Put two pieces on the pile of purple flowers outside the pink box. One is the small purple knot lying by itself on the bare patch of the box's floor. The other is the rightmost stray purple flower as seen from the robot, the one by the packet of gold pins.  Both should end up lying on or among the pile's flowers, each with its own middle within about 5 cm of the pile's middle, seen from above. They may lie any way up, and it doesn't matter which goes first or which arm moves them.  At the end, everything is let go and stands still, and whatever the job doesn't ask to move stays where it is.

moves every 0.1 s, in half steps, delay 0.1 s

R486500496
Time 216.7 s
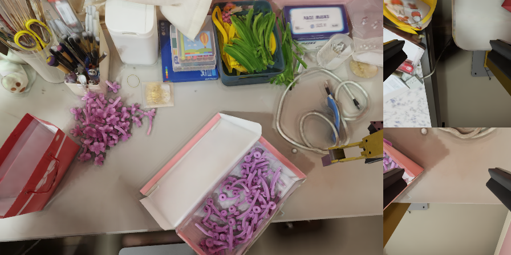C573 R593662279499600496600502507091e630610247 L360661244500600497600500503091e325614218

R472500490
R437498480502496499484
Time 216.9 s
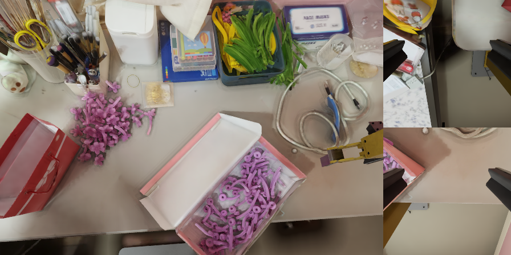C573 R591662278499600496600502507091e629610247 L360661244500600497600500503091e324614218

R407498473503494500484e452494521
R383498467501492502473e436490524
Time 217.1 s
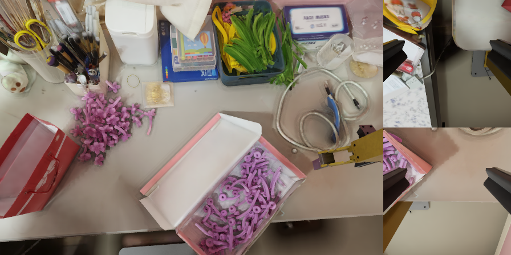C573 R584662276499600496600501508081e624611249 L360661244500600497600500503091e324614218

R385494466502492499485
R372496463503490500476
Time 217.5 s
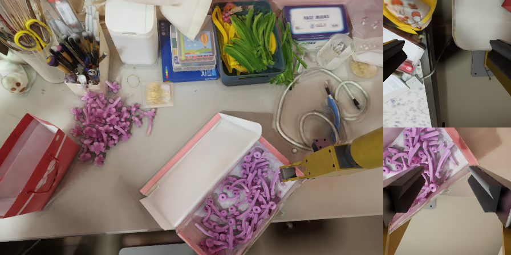C573 R560662269500600498599501511049e607611253 L360661244500600497600500503091e324614218

R372518461503490500483e416486507
R392530465503492497488
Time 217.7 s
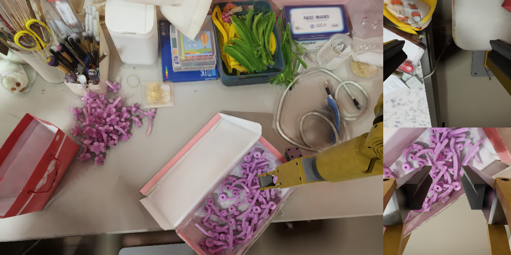C573 R544665264500600499599501515026e595611253 L360661244500600497600500503091e324614218

R399542467
R421546471
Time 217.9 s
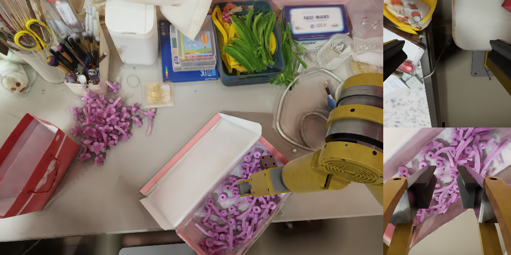C573 R533669262500600501599500516025e588612252 L360661244500600497600500503091e324614218

R441544475e465510488
R464532484e485502495
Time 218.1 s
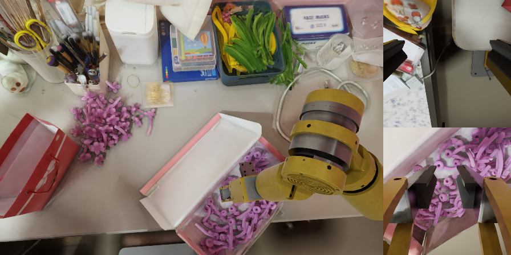C573 R527674259499600500599501516025e584613251 L360661244500600497600500503091e324614218

R484518490
R492506497
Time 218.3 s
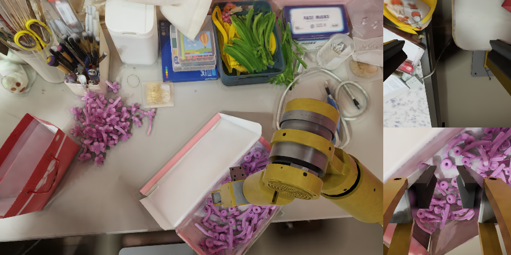C573 R525676259500600500599500516025e583614250 L360661244500600497600500503091e324614218

hold
hold
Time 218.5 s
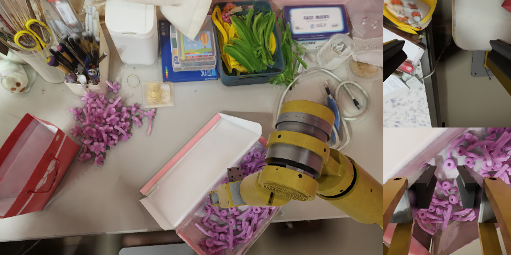C573 R524676258500600500599500517025e582614250 L360661244500600497600500503091e324614218

hold
R503508500
R504520502
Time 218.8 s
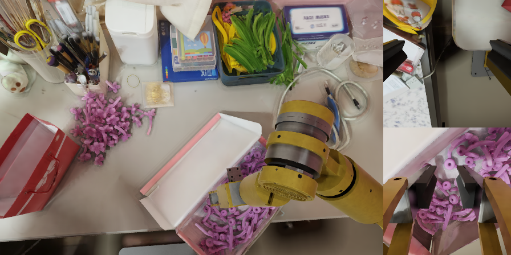C573 R524677258499600500599501516025e583614250 L360661244500600497600500503091e324614218

R508540501
R511554501499498498500
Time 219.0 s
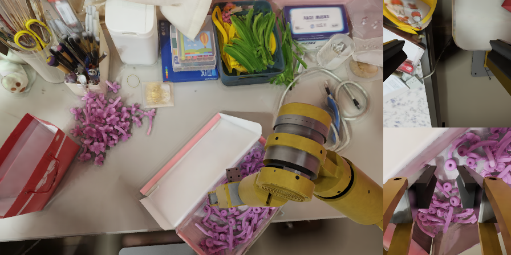C573 R524679259499600501599501516025e583615250 L360661244500600497600500503091e324614218

R511554498
R507548496
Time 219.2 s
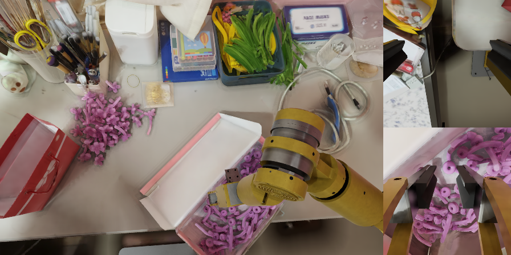C573 R525685259499600500599501517025e585618248 L360661244500600497600500503091e324614218

R503536497
R503522497
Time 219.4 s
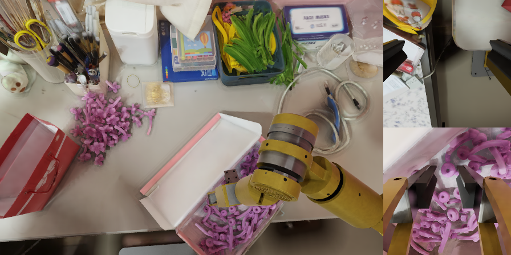C573 R525689259499600500599501517025e586620247 L360661244500600497600500503091e324614218

R502510499
R502502499
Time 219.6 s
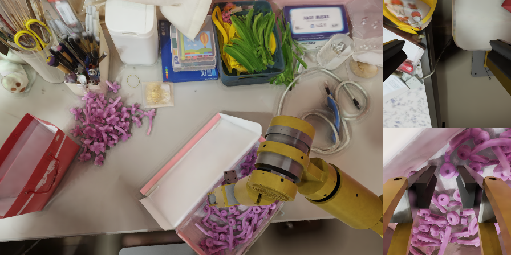C573 R525691259500600500599500517025e587620247 L360661244500600497600500503091e324614218

R502500499
hold
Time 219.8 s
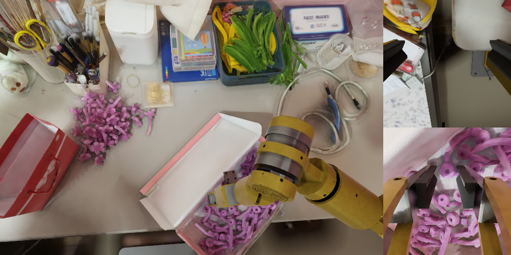C573 R525691259500600500599500517025e587621246 L360661244500600497600500503091e324614218

R501500502
R503502503
R503502503500500503500
hold
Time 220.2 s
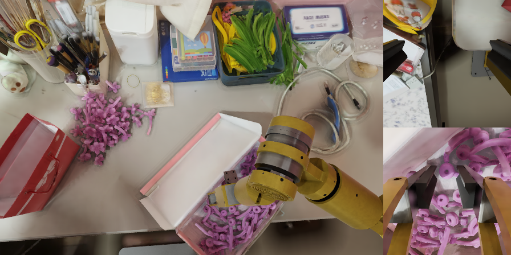C573 R526692259499600500599501517025e587621246 L360661244500600497600500503091e324614218

R503504500
R500504500
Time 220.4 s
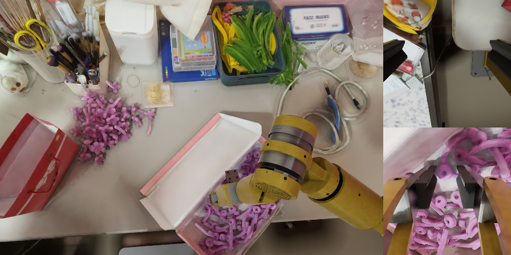C573 R526692259499600500599501517025e588621246 L360661244500600497600500503091e324614218

R500504500
R500504500
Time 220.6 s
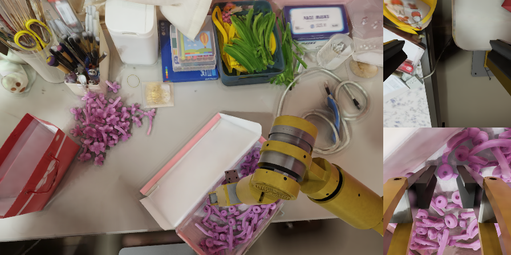C573 R526692259499600500599501517025e588621246 L360661244500600497600500503091e324614218

hold
R502504499
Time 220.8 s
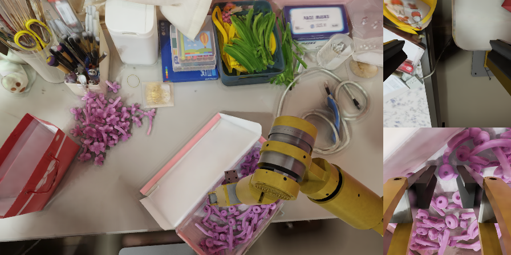C573 R526692259499600500599502517025e588621246 L360661244500600497600500503091e324614218

R500504500
R500504500
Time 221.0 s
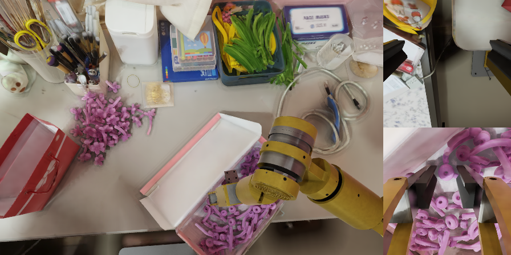C573 R526693259498600500599502517025e588621246 L360661244500600497600500503091e324614218

R500504500
R500504500
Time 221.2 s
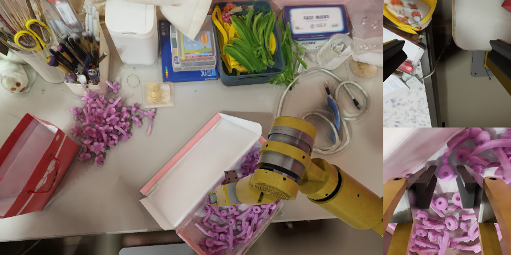C573 R526693259498600500599502517025e588621246 L360661244500600497600500503091e324614218

R502504499
R500500500
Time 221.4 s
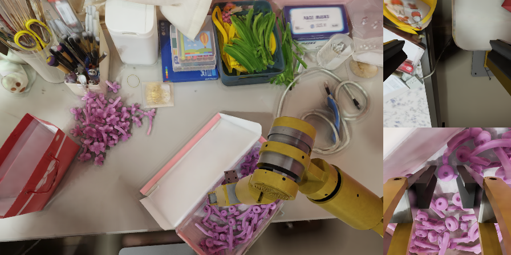C573 R526693259498600500599502517025e588622246 L360661244500600497600500503091e324614218

R500500500
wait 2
R500500500500500500484
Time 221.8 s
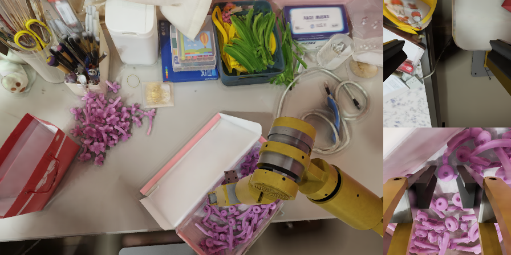C573 R526693259498600500599502517025e588622246 L360661244500600497600500503091e324614218

R500500500500500500484
R500498500500500500490
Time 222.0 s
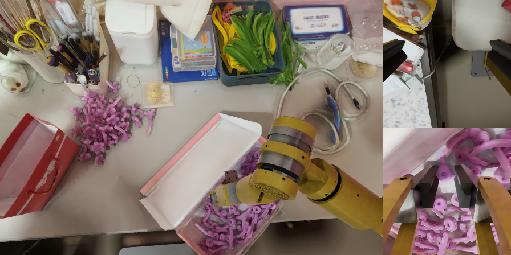C573 R526693259499600500599501517014e588622246 L360661244500600497600500503091e324614218

R500500500
hold
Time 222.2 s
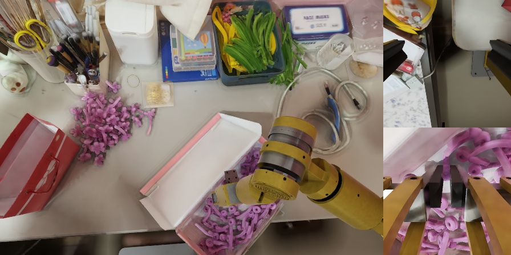C573 R526693259498600500599502517008e588621246 L360661244500600497600500503091e324614218

hold
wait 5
R501486502
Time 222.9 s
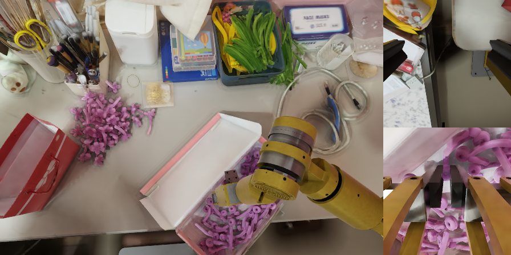C573 R526693259499600500599501517008e588621246 L360661244500600497600500503091e324614218

R501472502
R498440501
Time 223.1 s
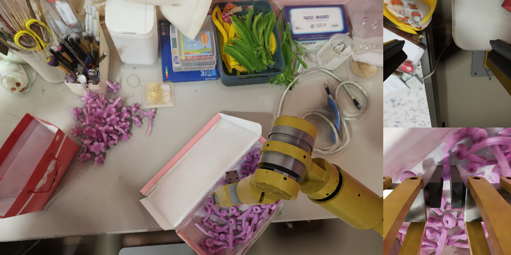C573 R527692259499600499598501517008e588621247 L360661244500600497600500503091e324614218

R496414501
R469402519507496505500
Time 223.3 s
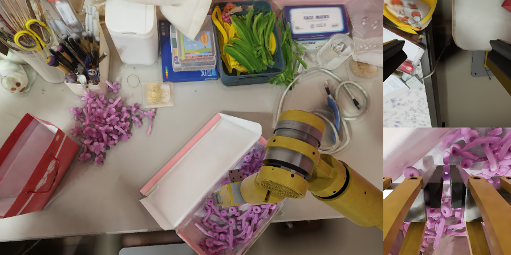C573 R528685258500600499599500517008e587618248 L360661244500600497600500503091e324614218

R447400533509492508500
R418436549515484511500
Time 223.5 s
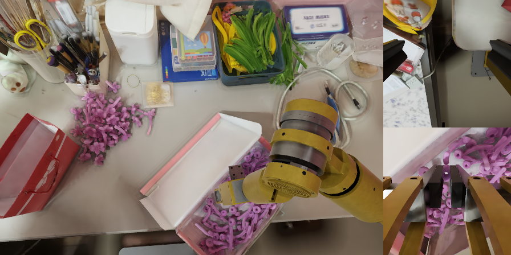C573 R524675261498600501598502519008e583613251 L360661244500600497600500503091e324614218

R396468560522480513500
R393488557522480513500
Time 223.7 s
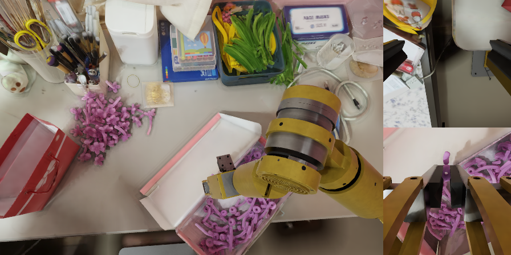C573 R514669267493599508597505525008e578608252 L360661244500600497600500503091e324614218

R393494557522478513500
R393498557522478513500
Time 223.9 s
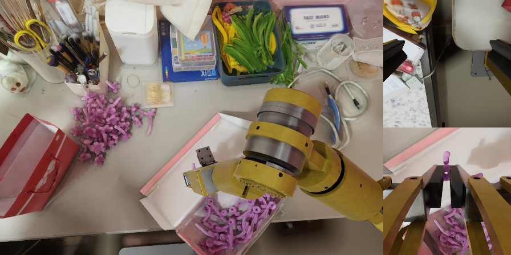C573 R503669273488598515594507533008e574606252 L360661244500600497600500503091e324614218

R394498556519480513500
R394498556519480513500
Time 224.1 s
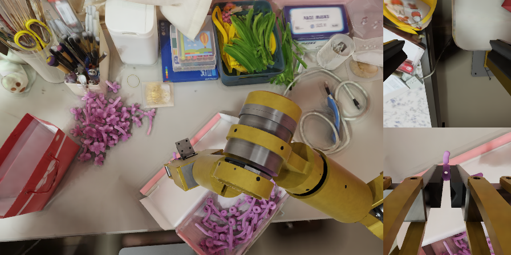C573 R492668280481596522591508541008e570605251 L360661244500600497600500503091e324614218

R396498554519480513500
R393500554519480513500
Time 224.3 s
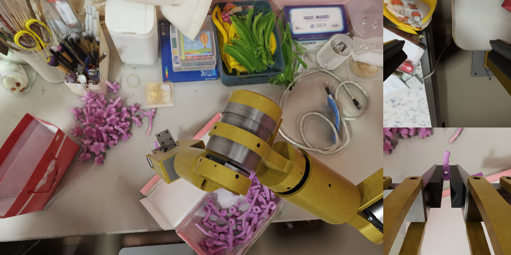C573 R478668288473592528586509551008e565604249 L360661244500600497600500503091e324614218

R393500554519480513500
R395500553519482513500
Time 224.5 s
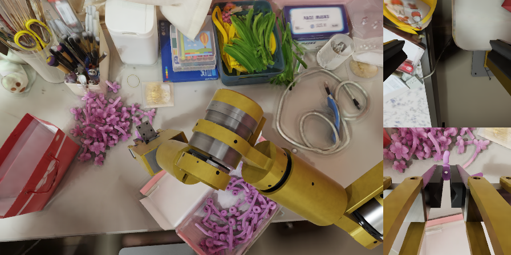C573 R469668293468589532582509556008e562604248 L360661244500600497600500503091e324614218

R397500553519482513500
R412506543518482511500
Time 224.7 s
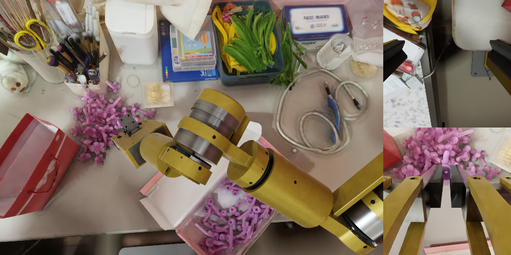C573 R458668299461585536578508563008e558603246 L360661244500600497600500503091e324614218

R427514535515484511500
R452530521508492506500
